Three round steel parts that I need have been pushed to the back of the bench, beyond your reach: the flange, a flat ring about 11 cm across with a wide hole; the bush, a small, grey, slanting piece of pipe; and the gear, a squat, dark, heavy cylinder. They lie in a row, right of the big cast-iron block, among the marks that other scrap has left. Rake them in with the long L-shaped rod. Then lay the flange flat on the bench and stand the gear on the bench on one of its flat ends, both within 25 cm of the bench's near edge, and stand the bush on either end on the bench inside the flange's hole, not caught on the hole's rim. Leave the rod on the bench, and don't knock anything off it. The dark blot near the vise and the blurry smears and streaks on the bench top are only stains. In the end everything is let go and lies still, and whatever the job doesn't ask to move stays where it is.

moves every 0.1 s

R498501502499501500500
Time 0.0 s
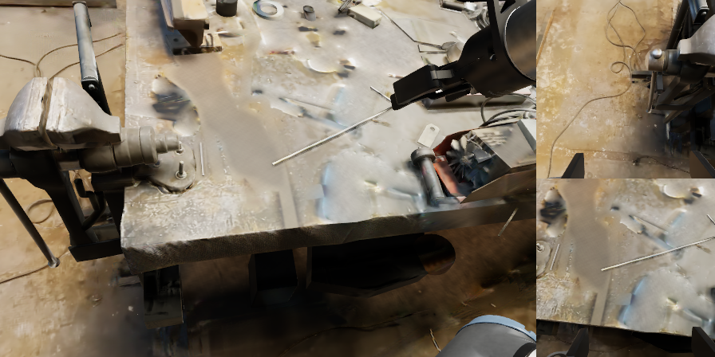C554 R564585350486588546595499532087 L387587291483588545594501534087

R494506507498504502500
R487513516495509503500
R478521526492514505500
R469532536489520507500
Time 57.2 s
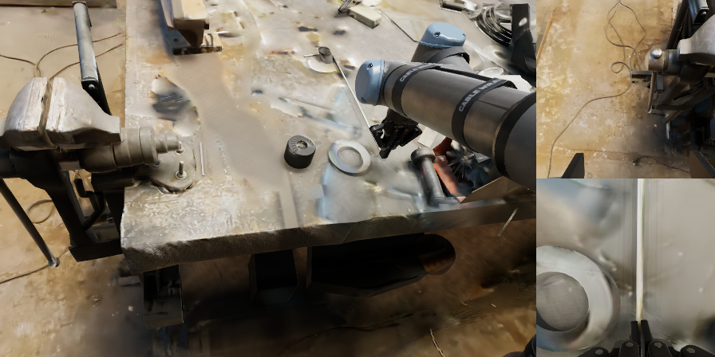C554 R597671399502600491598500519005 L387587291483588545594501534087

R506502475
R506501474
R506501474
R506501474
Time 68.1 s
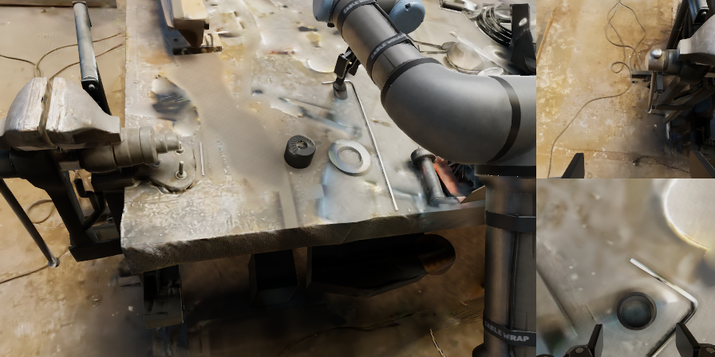C554 R577665461500600500565500576065 L387587291483588545594501534087

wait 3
R499504500
R498507501
R497509502
R497510502
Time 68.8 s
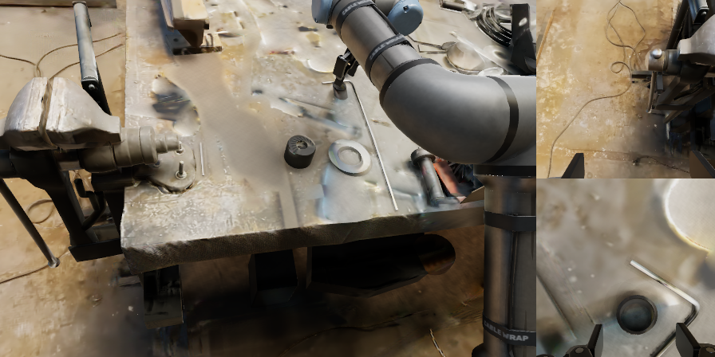C554 R576667461500600500565500576065 L387587291483588545594501534087

R497510502
R497508502
R498508501
R498508501
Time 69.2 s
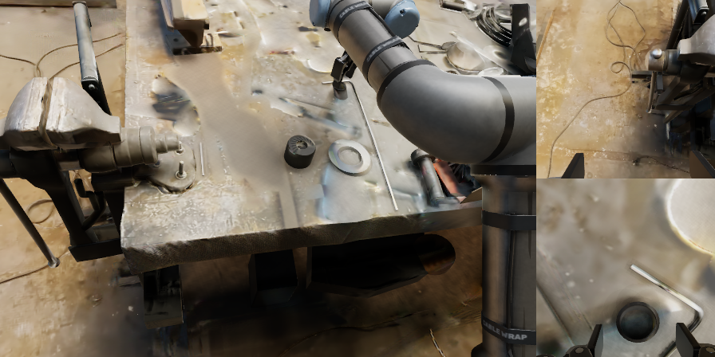C554 R575669462500600500565500576065 L387587291483588545594501534087

R499508500
R499507500
R500507500
R500506500
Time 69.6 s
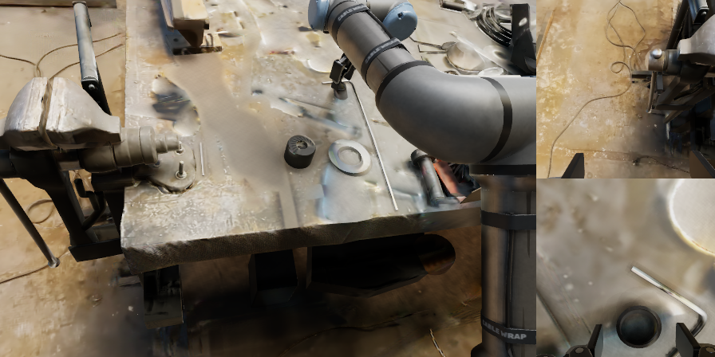C554 R575671462500600500565500576065 L387587291483588545594501534087

R500505500
R500504500
R500504500
R500504500
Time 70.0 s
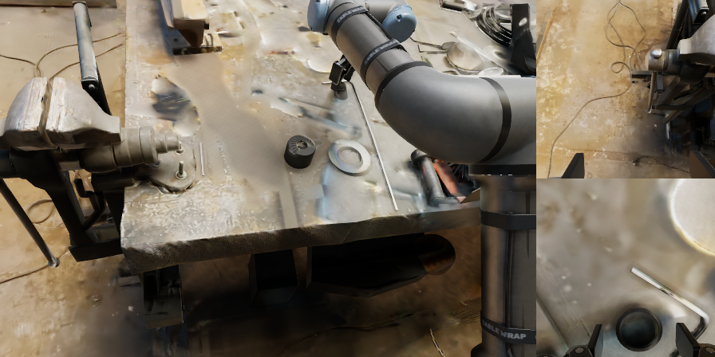C554 R575672462500600500565500576065 L387587291483588545594501534087

R500504500
R500504500
R500504500
R500504500
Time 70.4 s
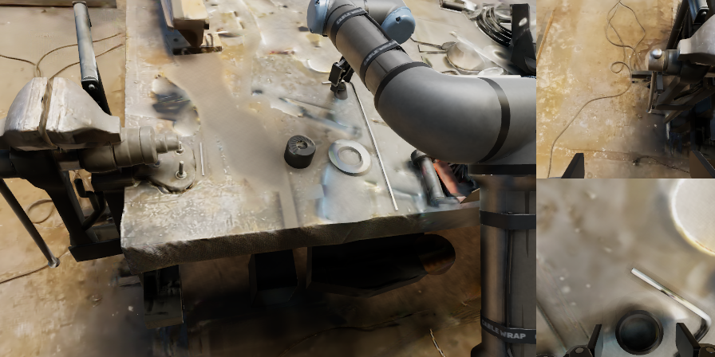C554 R575673462500600500565500576065 L387587291483588545594501534087

R500503500
R500503500
R500503500
R500503500
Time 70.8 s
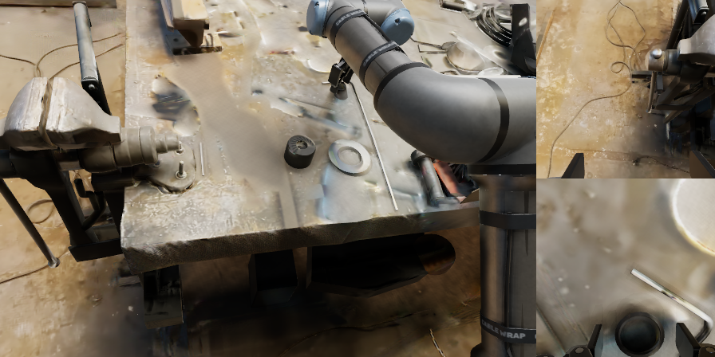C554 R575674462500600500565500576065 L387587291483588545594501534087

R500502500
hold
hold
hold
hold
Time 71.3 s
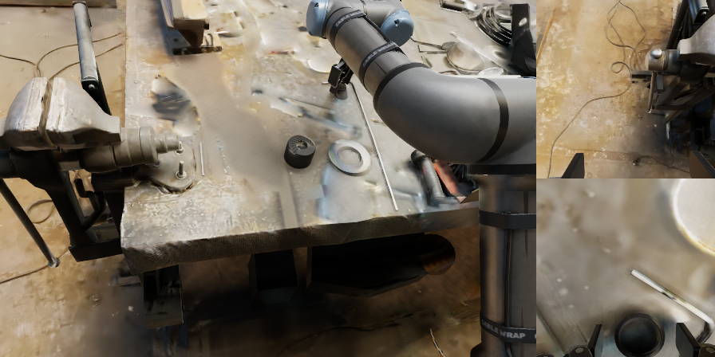C554 R575674462500600500565500576065 L387587291483588545594501534087

R500500500500501500460
R500500500500501500460
R500500500500501500460
hold
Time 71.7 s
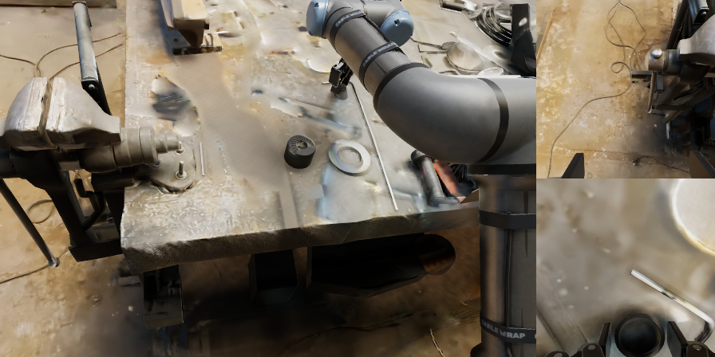C554 R575674462500600500565500576047 L387587291483588545594501534087

R500500500500500500460
R500500499500500500460
R500500499500500500460
R500500499500500500460
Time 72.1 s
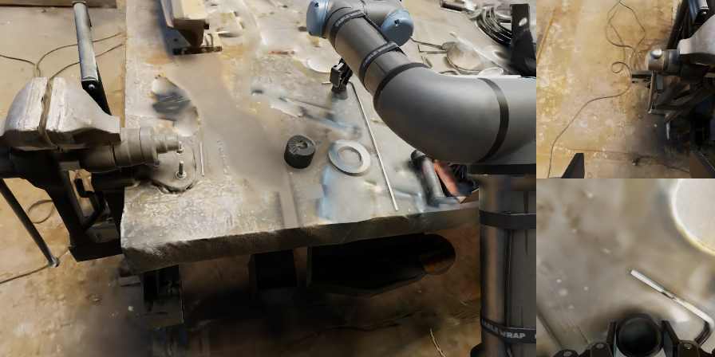C554 R575674462500600500566500576042 L387587291483588545594501534087

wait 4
R500494500
R500488500
R500485500
R500479501
R500475501
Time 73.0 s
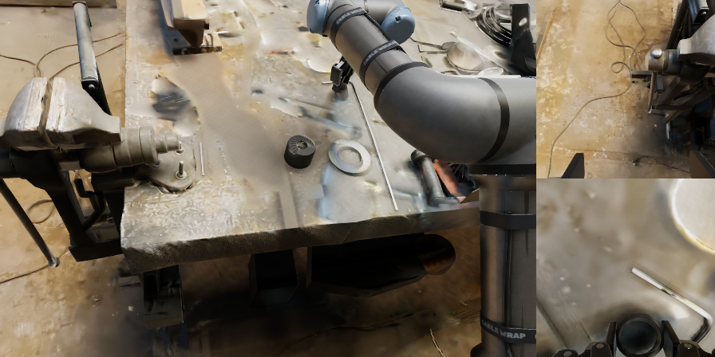C554 R575672462500600499566500575042 L387587291483588545594501534087

R500476501
R500481501
R500486501
R500490501
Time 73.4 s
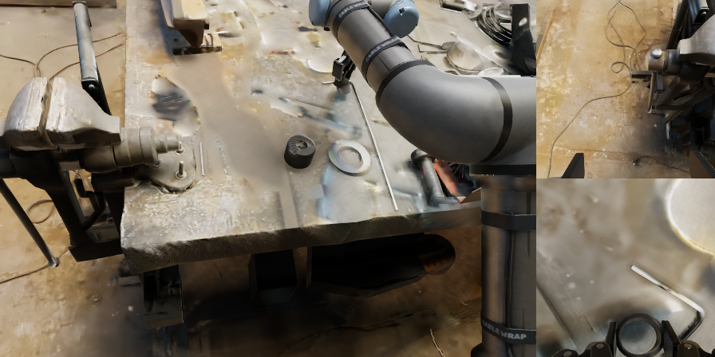C554 R575669462500600499566500575042 L387587291483588545594501534087

R500493501
R500495501
R500497500
hold
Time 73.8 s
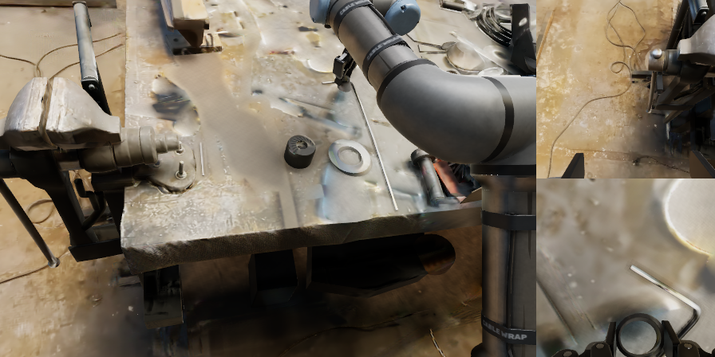C554 R575667462500600500566500576042 L387587291483588545594501534087

hold
hold
R500502500
R500502500
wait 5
R500501498
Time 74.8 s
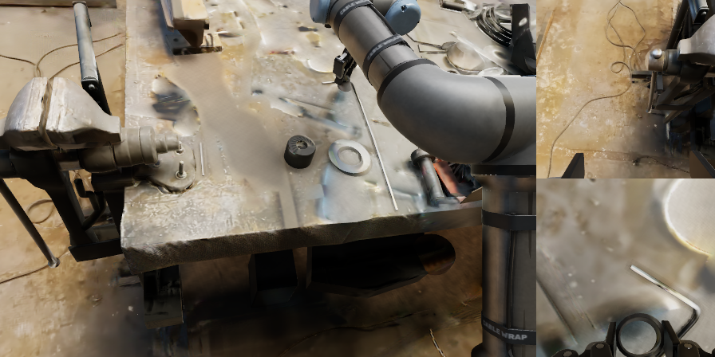C554 R575667462500600500565500576042 L387587291483588545594501534087

R498499491
R497496481
R495493468
R493490455
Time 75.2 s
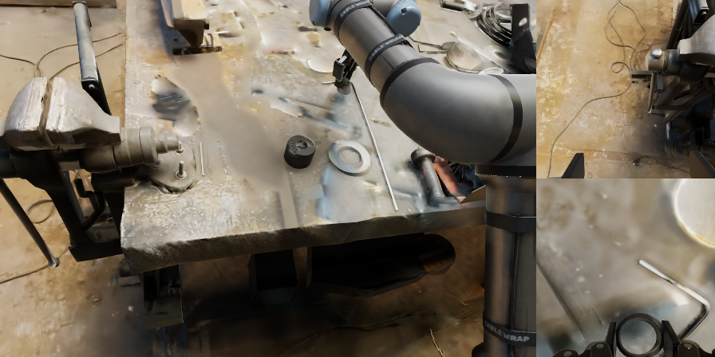C554 R575667458500600499565500576042 L387587291483588545594501534087

R493490441
R493491428
R494493417
R496496408
